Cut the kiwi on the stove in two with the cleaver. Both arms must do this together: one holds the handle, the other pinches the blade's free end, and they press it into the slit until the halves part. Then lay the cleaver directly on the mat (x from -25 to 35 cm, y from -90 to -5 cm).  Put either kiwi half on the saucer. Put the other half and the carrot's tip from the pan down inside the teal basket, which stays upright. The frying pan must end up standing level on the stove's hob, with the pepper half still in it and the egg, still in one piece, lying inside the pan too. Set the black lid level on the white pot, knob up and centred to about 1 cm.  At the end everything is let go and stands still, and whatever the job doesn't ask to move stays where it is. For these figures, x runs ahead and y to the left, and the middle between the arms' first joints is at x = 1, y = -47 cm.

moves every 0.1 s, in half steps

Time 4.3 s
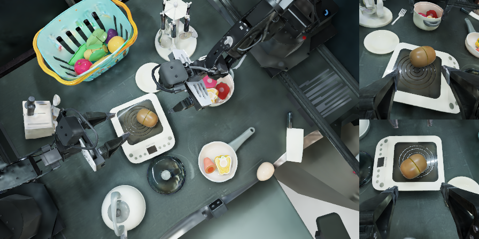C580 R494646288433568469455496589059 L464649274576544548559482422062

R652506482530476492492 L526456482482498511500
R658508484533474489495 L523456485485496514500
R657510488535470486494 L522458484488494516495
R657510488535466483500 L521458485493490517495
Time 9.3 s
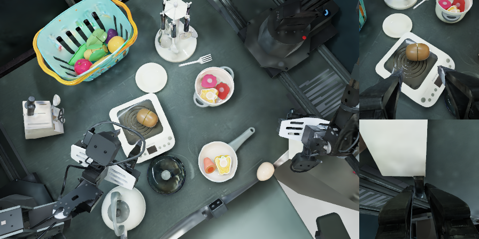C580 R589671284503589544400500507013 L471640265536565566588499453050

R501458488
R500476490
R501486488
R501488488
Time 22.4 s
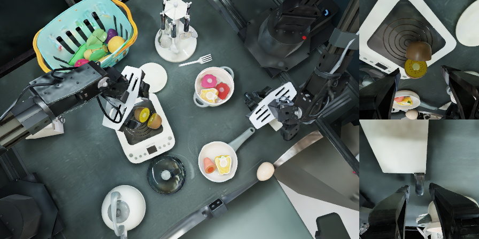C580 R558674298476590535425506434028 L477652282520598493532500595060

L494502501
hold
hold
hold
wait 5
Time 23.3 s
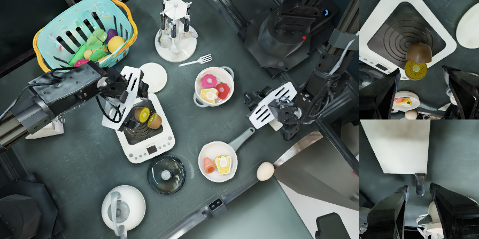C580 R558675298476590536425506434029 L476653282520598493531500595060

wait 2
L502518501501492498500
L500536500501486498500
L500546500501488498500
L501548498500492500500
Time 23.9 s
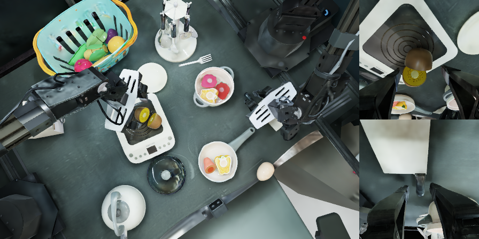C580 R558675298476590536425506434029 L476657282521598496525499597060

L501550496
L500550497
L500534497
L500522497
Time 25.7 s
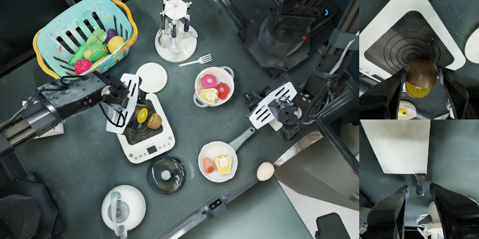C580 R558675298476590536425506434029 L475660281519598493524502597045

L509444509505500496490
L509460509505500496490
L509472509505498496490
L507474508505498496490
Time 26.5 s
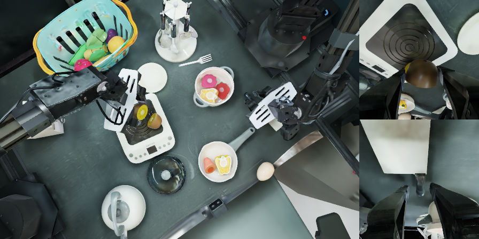C580 R558675298476590536425506434029 L476655282520598495524500597045

L502494501
hold
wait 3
R499474502 L496474505502506501490
R499450502 L493448510505512504490
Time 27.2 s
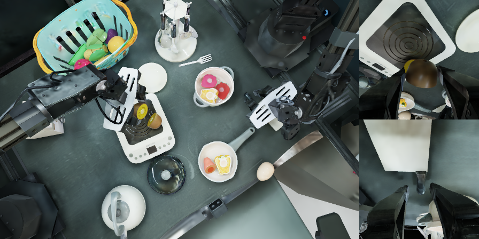C580 R558673299476590536425507434029 L476652282520598496525499597045

R500424497496498499500 L466426537510524507490
R499412494494494498500 L440418562513534509490
R471416489492490497509 L408432592513536509490
R443426483492488494509 L393446610515534511490
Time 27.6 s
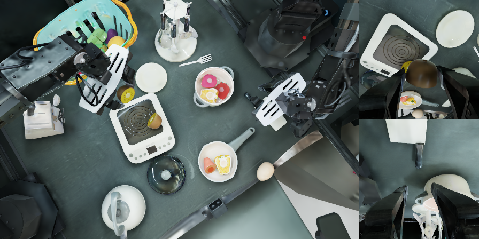C580 R556659298476591533430507429035 L466639293515599500546493588045

R403440474489488495510 L388462616513530509490
R379450466489488495506 L388476614512530511490
R363460464490486497506 L388492614511530513490
R358468461490486497500 L390498613511530513490
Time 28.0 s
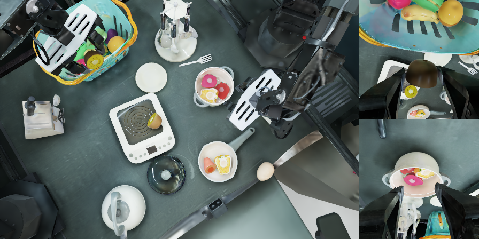C580 R535651292478594525437506422044 L447632312511599506564489576045

R357474458491486496505 L394506608509530511490
R356476460491486496500 L396514605509530511490
R356478460489486495505 L422534579507528510490
R357478458488486496500 L444548556509524509490
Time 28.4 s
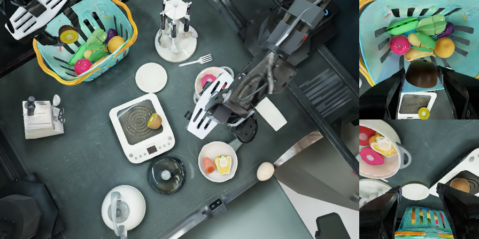C580 R510648286479596519446505416050 L431634329507599511577488563045

R362480459488488496506 L473574530505518506490
R368482461491488496500 L489596512504516505490
R392486468491490496507 L493612502499510504490
R413490474492492497505 L493610500498504503490
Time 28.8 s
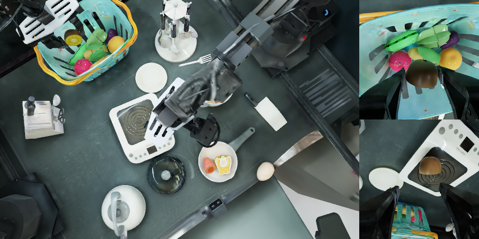C580 R490646280481597513453502412056 L430644332506599515582486556045

R449510482493494500505 L492594497
R475528487496496499500 L494580495
R491534489 L494554495
R498538493 L492536497
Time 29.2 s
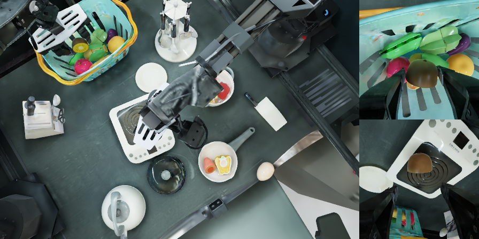C580 R483651278482598510455501411061 L430655332506599515582486556045

R501526498 L494526495496502502517
R502510501 L494522495496502502517
L492522494496502502513
L492522494
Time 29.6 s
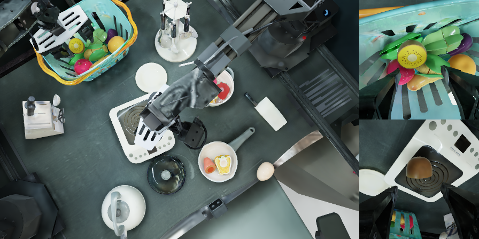C580 R483654278482598510456501410061 L430656331506599514582487556060

L492516497
L494510498
L496504499
hold
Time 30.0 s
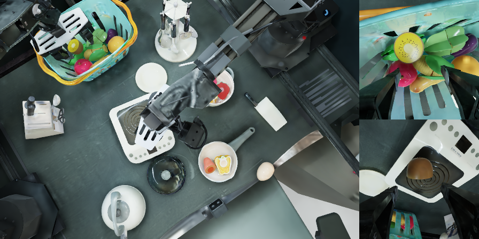C580 R483654278482598510456501410061 L429658331505599513582488556060

hold
hold
R500496497
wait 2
R500496497
R500496497
hold
R501518498
R500536497500502503500
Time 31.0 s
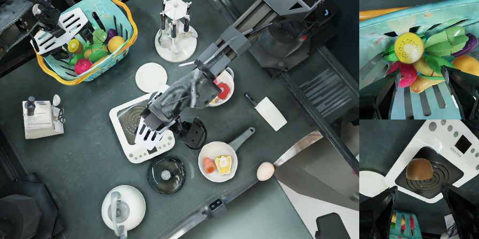C580 R483655278482598509455500411061 L429658331505599513582488555060

R500548497
R501556498
R504556498
R504554498
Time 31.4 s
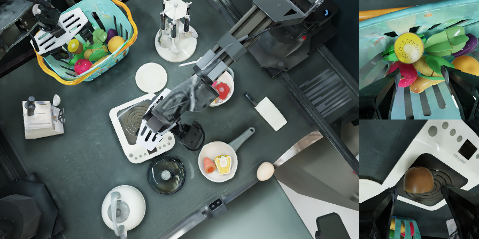C580 R483662278480598509454499411061 L429658331505599513582488555060

R504538498
R504526501
R504516501
R504514501
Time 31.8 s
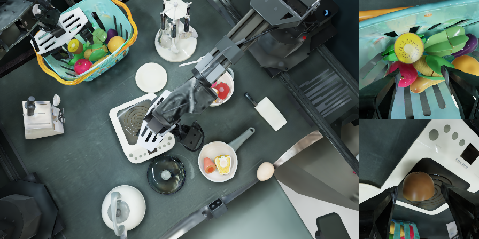C580 R482664278480598509454499411061 L429658331505599513582488555060

R504512501
R506514502
R504512501502500497464
R503506500501500498464
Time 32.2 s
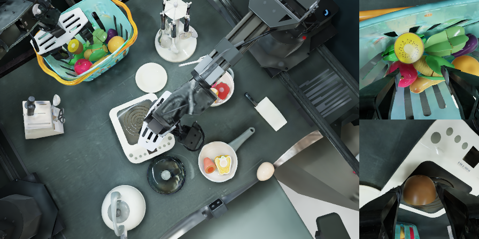C580 R483665278481598510454500411045 L429658331505599513582488555060

R500502500500500500477
R500500497500500500484
R500502500500500500484
R500500500500500500484
R501478498
R500452500
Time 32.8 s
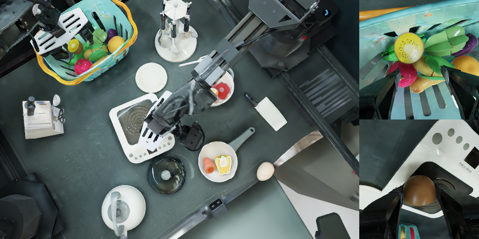C580 R483665278481598510454501411041 L429658331505599513582488555060

R497438498
R495428494
R492442494495500504490
R494462495495498504490
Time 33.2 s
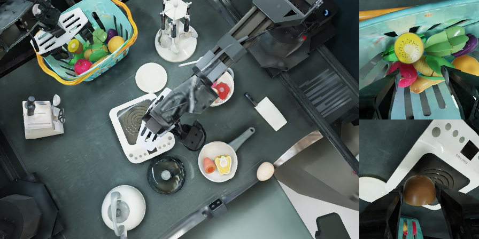C580 R484659278483598512453503412041 L429658331505599513582488555060

R494472495495498504490
R494474495496498505490
R492474497
R492474497496498505490
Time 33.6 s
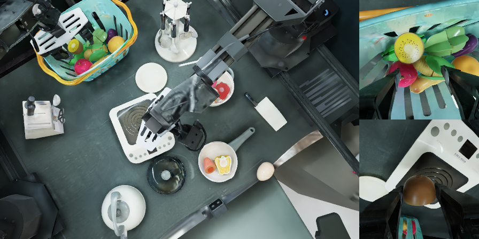C580 R484658278483598511453502412041 L429658331505599513582488555060

R494480495
R496488499
R497494500
hold
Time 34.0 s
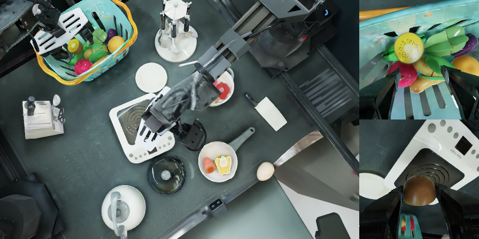C580 R483656278482598510454500411041 L429658331505599513582488555060

hold
hold
R497504525500514500490 L500474500
R495508548500526500490 L500448500
R491516590500546500490 L499414502
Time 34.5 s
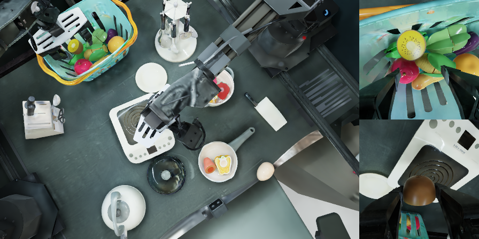C580 R483655279482598510449500414041 L429657330505599511582490556060

R490528626501562498490 L501384506
R488532642501572498490 L494388478510500497500
R490534646501574498490 L487406451510500497500
R494536624502564497490 L478426422511500495500
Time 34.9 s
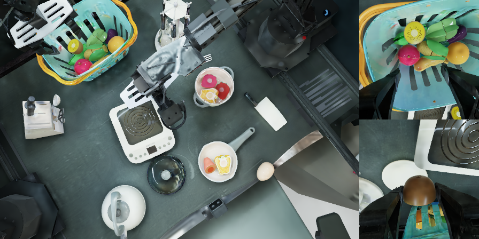C580 R480659304487598517416499445041 L427640325505599513582488556060

R496534604501554496490 L472442406510500497500
R503540564500540497490 L470446399511500495500
R507546538500530497490 L471450394511500495500
R509554514501518496490 L473450401511500495500
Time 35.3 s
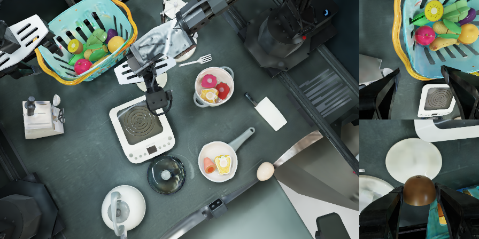C580 R478663315490598519406497466041 L421631307507598519582484555060

R511562508502512494490 L475448405508500496500
R511562508502506494490 L483456431505500496500
R513558509502504494490 L491462454
R512546511502504494490 L499480477
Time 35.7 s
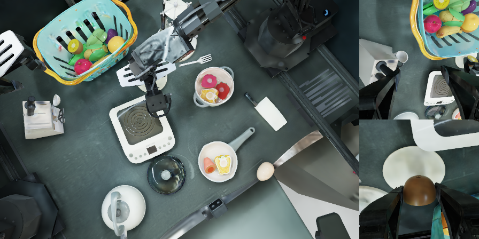C580 R478669315491598518405497468041 L417623297509597522582480554060

R510534510505504494490 L503492490
R510526510505504494490 L504500495
R511524508502504494490 L504502498
R511522505502502494490 L504502498
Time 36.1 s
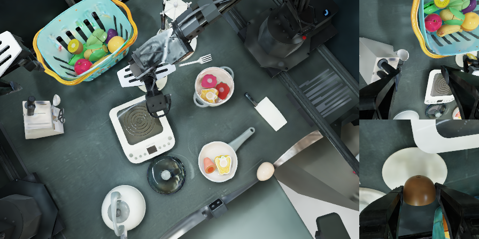C580 R478670315492598519405498468041 L417623296509597522582480554060

R511522505502502494490 L504502498
R510518507501502496517 L504502498
R506512505501502498517
R503506502501502498513
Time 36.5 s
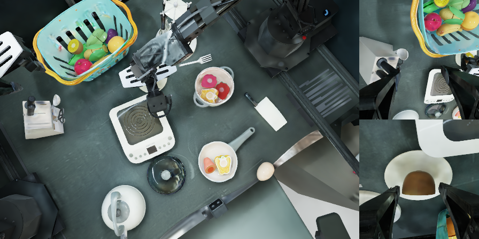C580 R479672316493598520405500469056 L418623296509597522582480554060

hold
hold
hold
hold
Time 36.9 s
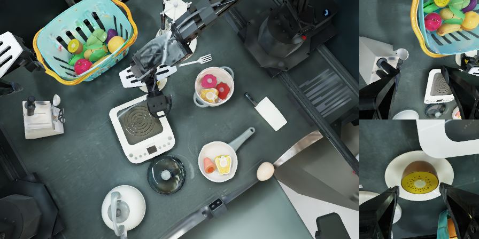C580 R480673316494598520405500469056 L418623296509597522582480554060

hold
hold
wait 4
R498470499
R500442500500496500500
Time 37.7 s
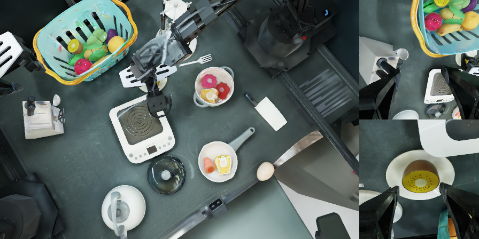C580 R480671316495598521405502470056 L418623296509597522582480554060

R500426497497486500500
R500422493497474500500
R526436472497458498500
R550450452495444496500
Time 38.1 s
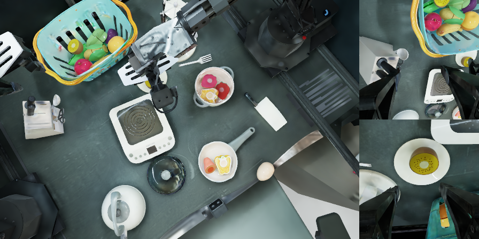C580 R481662316494598520410503457056 L418623296509597522582480554060

R588462423496426492500
R609472411497418490500
R621478402497414490495
R623482402497412490495
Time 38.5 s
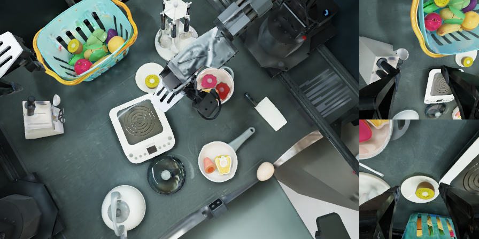C580 R499656299491599513446506416054 L418623296509597522582480554060

R627486404495412489500
R628488405497412488500
R628492405498414489500
R627492407498414489500
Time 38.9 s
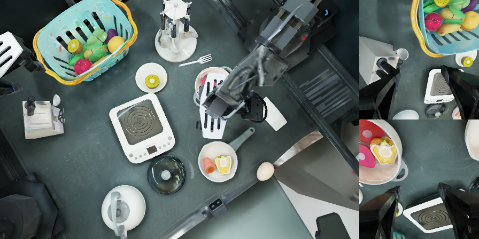C580 R518654283492599507491506401052 L418623296509597522582480554060

R626494411498412489500
R624496415499414487500
R606500426498424489495
R587502435499432492495
